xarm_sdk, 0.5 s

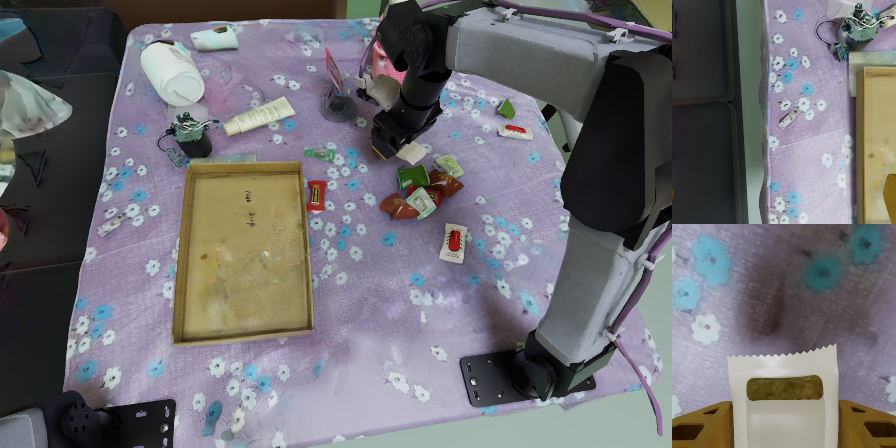R 410 -174 61, 12 3 -99, 57 -82 4, 40. L 275 347 319, 49 -1 -87, -2 -100 0, 93. Camera 29 12 559, 41 -10 -90, -13 -99 5
right.set_servo_cartesian([409.9, -173.9, 61.3, 177.6, -6.7, 35.2])
right.set_gripper_position(368)
left.set_servo_cartesian([274.9, 347.4, 318.7, 179.8, -29.6, -1.2])
left.set_gripper_position(850)

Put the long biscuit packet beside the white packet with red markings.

right.set_servo_cartesian([408.3, -174.5, 63.6, 177.8, -6.2, 35.2])
right.set_gripper_position(353)
left.set_servo_cartesian([274.9, 347.4, 318.8, 179.7, -29.6, -1.2])
